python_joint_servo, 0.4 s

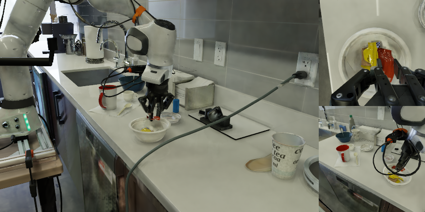R joints -8 30 -43 -110 33 119 26, 420 -401 80, 0 21 -98, 100 -6 -1, 27. Camera -41 -1238 451, 47 82 -33, 87 -50 0
arm.servo_j([-0.139, 0.529, -0.745, -1.911, 0.573, 2.080, 0.462])
arm.gripper.move(0.027)

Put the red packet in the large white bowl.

arm.servo_j([-0.180, 0.580, -0.689, -1.918, 0.611, 2.136, 0.438])
arm.gripper.move(0.000)
